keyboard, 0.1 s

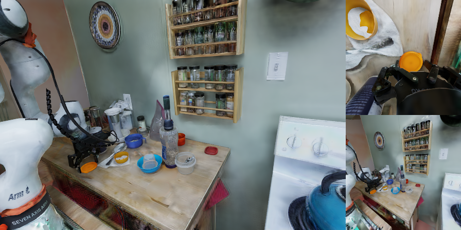R -468 515 722, 0 100 -3, -55 -3 -83, 88. Camera 519, -3 35 94, 100 9 0

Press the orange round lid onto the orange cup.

-
